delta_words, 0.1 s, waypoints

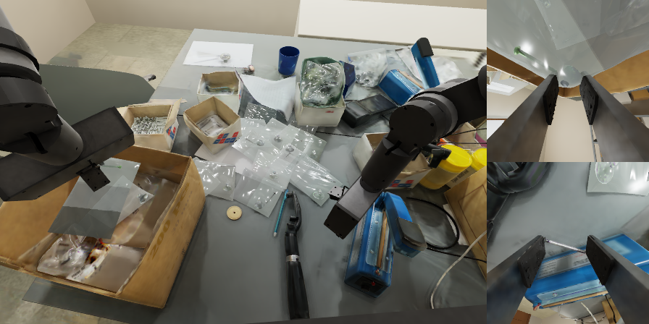R 229 509 203, 4 100 -3, 72 -1 69, 49. L -284 350 250, -40 81 43, -73 0 -68, 23. Base. Head -3 54. Camera 585, 0 81 59, 100 0 0

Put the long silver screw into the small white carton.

R right 10 up 12 away 19 ccw 5 tipleft 1 close 4 L down 11 tipaway 0 close 23 B500500500 E501496
